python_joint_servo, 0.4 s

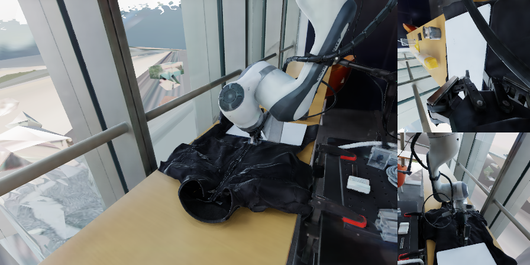R joints 3 37 2 -114 -68 122 56, 560 -113 54, 1 -77 -64, -4 64 -77, 36. Camera 347 563 407, 55 -72 -44, -82 -56 -10
arm.servo_j([0.057, 0.648, 0.037, -1.994, -1.182, 2.132, 0.974])
arm.gripper.move(0.036)

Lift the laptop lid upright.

arm.servo_j([0.060, 0.701, 0.026, -1.962, -1.213, 2.161, 1.017])
arm.gripper.move(0.037)
